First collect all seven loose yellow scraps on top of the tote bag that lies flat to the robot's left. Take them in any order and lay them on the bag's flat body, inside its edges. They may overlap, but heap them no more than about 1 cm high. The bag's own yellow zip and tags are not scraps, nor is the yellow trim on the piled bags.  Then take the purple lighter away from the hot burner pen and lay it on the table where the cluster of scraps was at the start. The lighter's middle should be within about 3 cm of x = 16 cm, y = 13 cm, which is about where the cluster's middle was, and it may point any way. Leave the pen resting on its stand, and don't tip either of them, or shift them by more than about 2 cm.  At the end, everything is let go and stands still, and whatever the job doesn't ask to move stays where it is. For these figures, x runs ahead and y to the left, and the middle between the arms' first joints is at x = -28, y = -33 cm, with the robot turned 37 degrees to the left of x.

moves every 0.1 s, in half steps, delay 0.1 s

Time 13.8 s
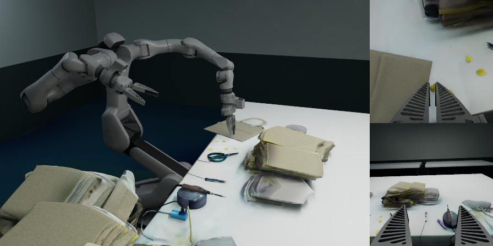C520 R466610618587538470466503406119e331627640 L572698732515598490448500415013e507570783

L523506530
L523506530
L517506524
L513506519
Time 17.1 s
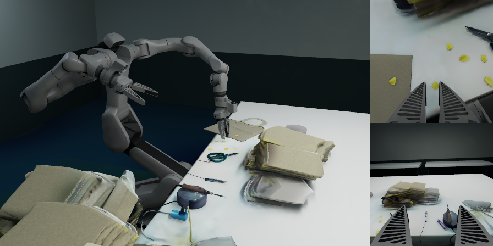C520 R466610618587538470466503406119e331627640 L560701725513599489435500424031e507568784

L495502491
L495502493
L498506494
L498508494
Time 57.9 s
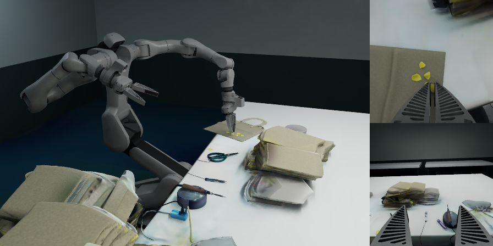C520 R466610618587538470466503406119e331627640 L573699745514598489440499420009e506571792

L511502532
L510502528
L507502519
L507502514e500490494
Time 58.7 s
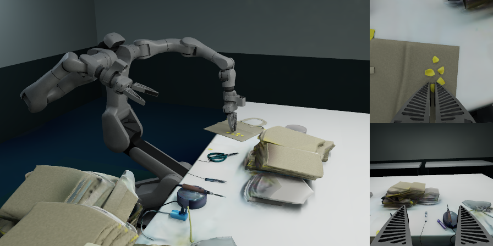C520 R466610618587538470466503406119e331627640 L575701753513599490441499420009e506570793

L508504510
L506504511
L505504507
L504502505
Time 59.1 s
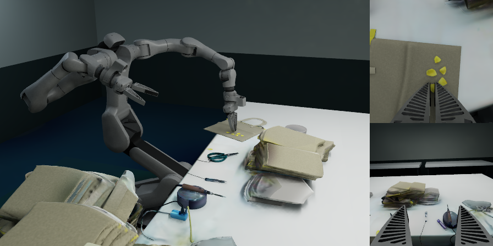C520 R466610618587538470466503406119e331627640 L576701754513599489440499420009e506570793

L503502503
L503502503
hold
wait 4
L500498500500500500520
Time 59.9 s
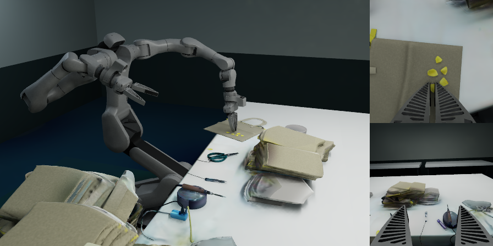C520 R466610618587538470466503406119e331627640 L577702755514599489441500420009e506570794

L500498500500500500520
L486486477499490498513
L471474453498480494500
L477480464497488497500
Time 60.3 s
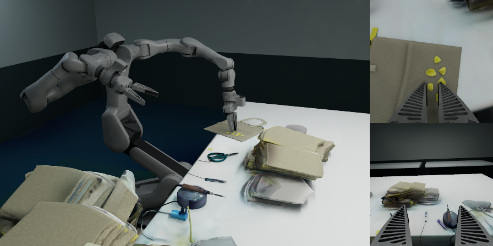C520 R466610618587538470466503406119e331627640 L575700752515598490445500416027e505570795

L479488465499490496500
L471488447499486496500
L462486433497486497500
L479488459497492497500
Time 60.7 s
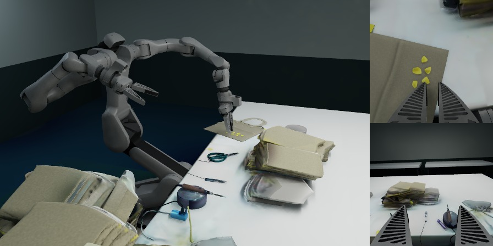C520 R466610618587538470466503406119e331627640 L569698743518598491454501411027e504570798

L479492459497494497500
L468492446499490496500
L460492434499488496500
L474496456497494499500
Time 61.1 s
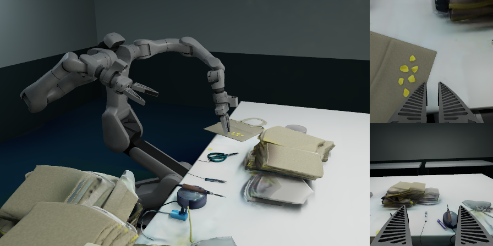C520 R466610618587538470466503406119e331627640 L563697734522597492460501408027e504570798

L474498456497494499500
L465498442499490498500
L455498431497488499500
L470498458497494499500
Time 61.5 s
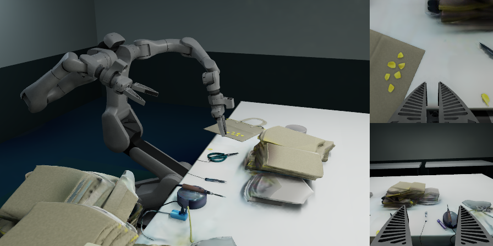C520 R466610618587538470466503406119e331627640 L558697725524597493467501406027e505570795

L470502458499494498500e504480464
L464502445499490498500e505478449
L463490426497490497500
L476496457499494498500
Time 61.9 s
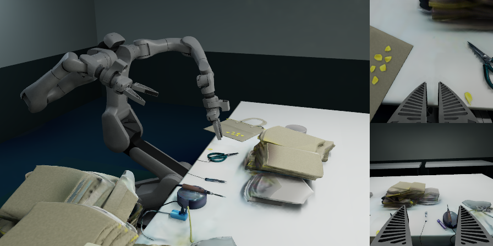C520 R466610618587538470466503406119e331627640 L551698715526596493473500404027e506568788

L471504459499492498500
L463508449499488498500e502488444
L459510444499490498500e501484436
L477498453499494496500
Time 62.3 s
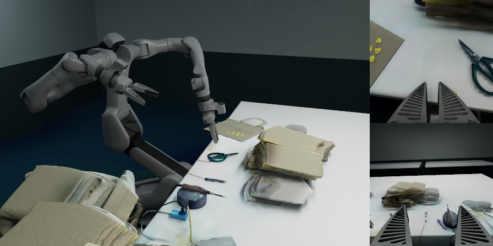C520 R466610618587538470466503406119e331627640 L546699707528596495481501402027e507568780

L477502466499494498500
L475508473499492498500
L476510474498492501500e494490460
L478508480498494501500e493484462
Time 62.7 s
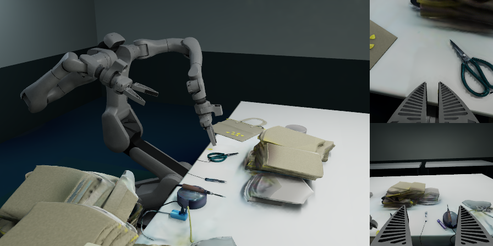C520 R466610618587538470466503406119e331627640 L542700700530595496486500401027e507568773

L493496479499496498500
L491500486
L492504494
L492506494
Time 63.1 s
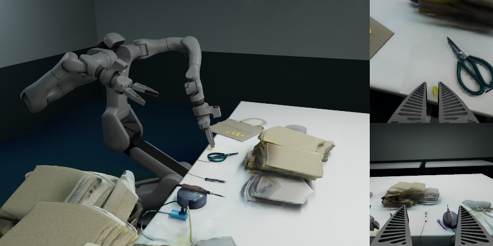C520 R466610618587538470466503406119e331627640 L541701697531595496488500401027e506567768

L492508494e496496482
L491508493e495494480
L495504491
L495502493
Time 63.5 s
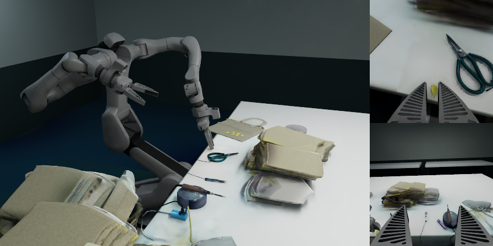C520 R466610618587538470466503406119e331627640 L540703696531595496488500401027e506567766

L495502498
L496502499
L496502499
L494502500
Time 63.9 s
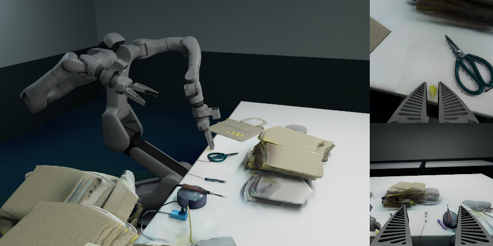C520 R466610618587538470466503406119e331627640 L540703696531595496488500401027e506567765

L496502499
hold
hold
hold
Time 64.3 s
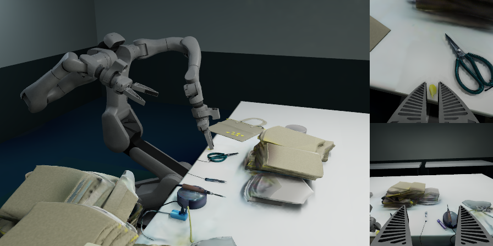C520 R466610618587538470466503406119e331627640 L539703696530595496489500401027e506567765

hold
L496502499
L494504500
L492504501
L496504501
hold
L500502500
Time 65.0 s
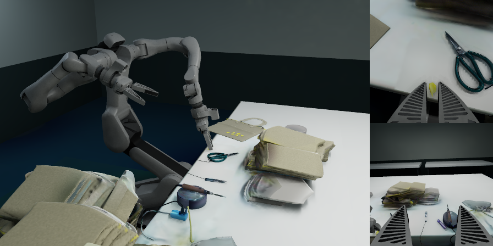C520 R466610618587538470466503406119e331627640 L538704696530595496489500401027e506567765

hold
L502502499
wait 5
L502502499499500498495
L500502500499500498495
L496502501500500500492
L498500501500500500492
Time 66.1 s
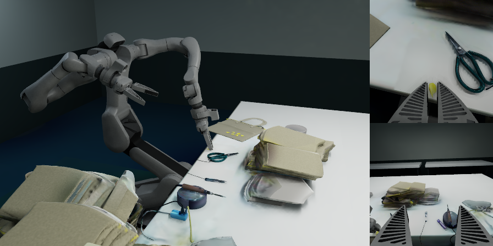C520 R466610618587538470466503406119e331627640 L538704696531595496489500401022e506568764

L500500500500500500492
L500500500500500500493
L500500500500500500495
L500500500500500500495
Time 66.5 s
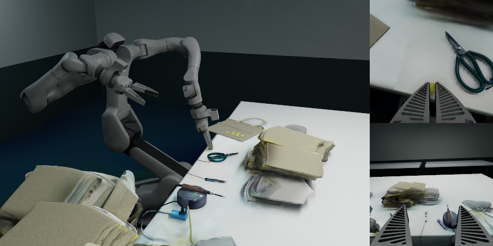C520 R466610618587538470466503406119e331627640 L538704696531595496489500401013e506568765

L500500500500500500495
L509484525501500502495
L518468551501500504506
L527468565
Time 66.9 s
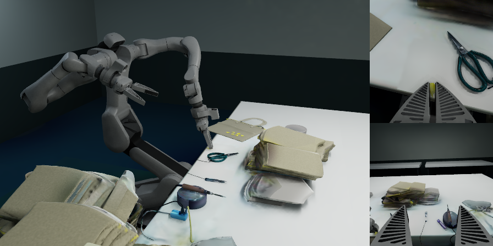C520 R466610618587538470466503406119e331627640 L539703699530595497488500401012e506566767

L530478566499498504500
L530484566
L523486547
L520488546499500503500
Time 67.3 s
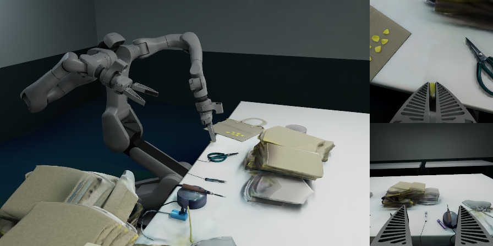C520 R466610618587538470466503406119e331627640 L544699712528596497489500401012e506562779

L525492559
L530490568
L522490545
L522492545501500502500
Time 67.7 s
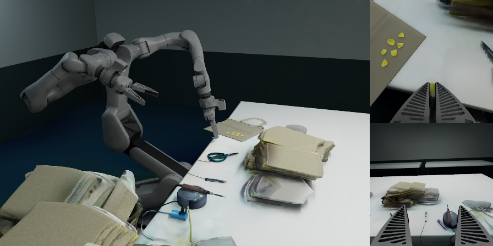C520 R466610618587538470466503406119e331627640 L548698724526596497489500401012e504560788

L525496559
L530494568499500503500
L523494547
L524496549
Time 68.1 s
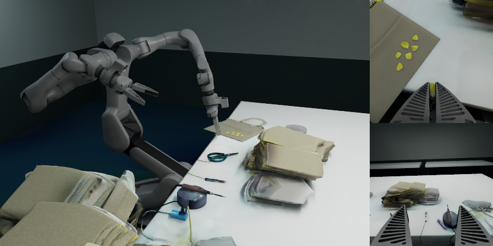C520 R466610618587538470466503406119e331627640 L552698735524597497488500401012e503559795

L525498559501498502500
L530498568e489496529
L525496546
L521498541500500500500
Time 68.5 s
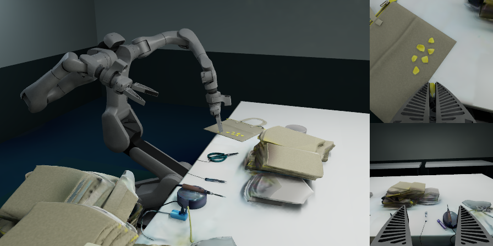C520 R466610618587538470466503406119e331627640 L557699746523597497489500401012e501559801

L520502544499500503500
L518502545
L516500535
L514500527501500502500
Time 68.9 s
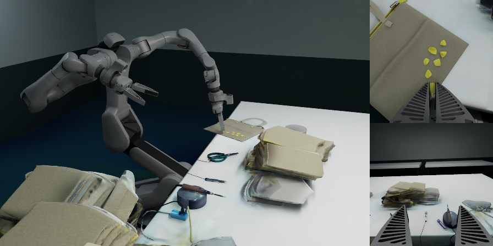C520 R466610618587538470466503406119e331627640 L560699754522598497489499401012e500560804

L509500518
L507504514
L505506513
L503506516
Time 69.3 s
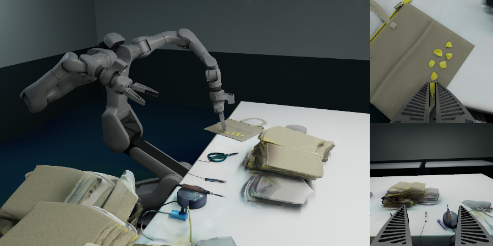C520 R466610618587538470466503406119e331627640 L562700758521598497489500401012e499560805

L503506514
L504504511
L504504511
L504506511
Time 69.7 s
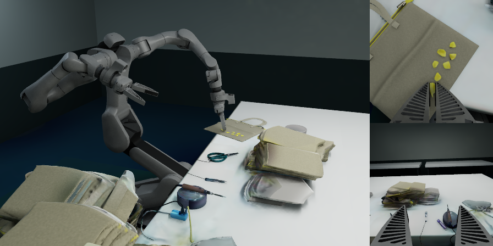C520 R466610618587538470466503406119e331627640 L562701760521598497489500401012e499560806

L501506510
L500502506
hold
hold
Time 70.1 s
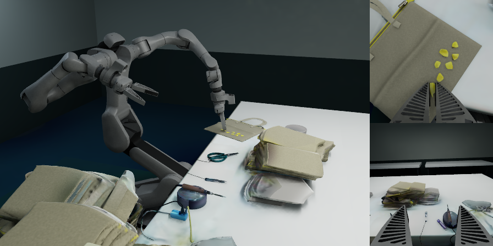C520 R466610618587538470466503406119e331627640 L563701761521598497489500401012e499561806

hold
L501500502501500502540
L500498500501500502540
L489472470497504499540
L480446443497506497540
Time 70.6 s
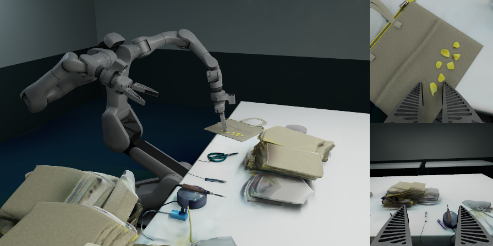C520 R466610618587538470466503406119e331627640 L562701761521598498488500401053e499560806

L484448429493512492540
L485466429489518487526
L482474432489520487511
L489482457493510492500
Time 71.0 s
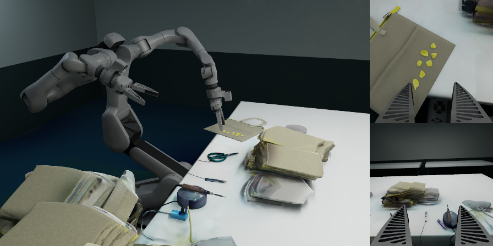C520 R466610618587538470466503406119e331627640 L558693748526596490478496403098e497557808

L490486455495510493500
L487486439495514491500
L481486428492516490500
L486492450494510494500e503510503
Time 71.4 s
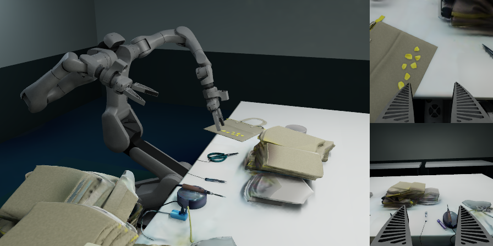C520 R466610618587538470466503406119e331627640 L555690737530594484469493405099e497556809

L485492450494510496500e506512498
L480498443495512493500
L476496432495514491500
L483496451496510495500
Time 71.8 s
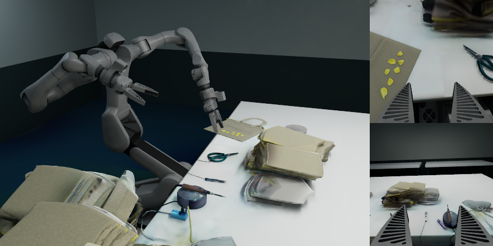C520 R466610618587538470466503406119e331627640 L551689725533592477461491408099e498558808

L485496450496508495500
L484494436495510493500
L477496430495512493500
L483500453498510494500e511512483
